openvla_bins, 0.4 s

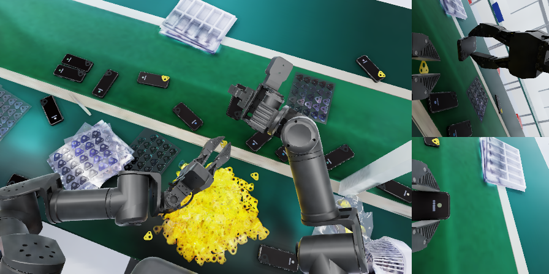R 110 -130 936, -15 -29 94, 87 41 27, 46. L 52 20 911, 55 -62 56, 71 70 7, 20. Camera 950, 0 -37 -93

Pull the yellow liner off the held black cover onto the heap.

143 197 75 96 161 86 0 110 206 116 68 149 156 32
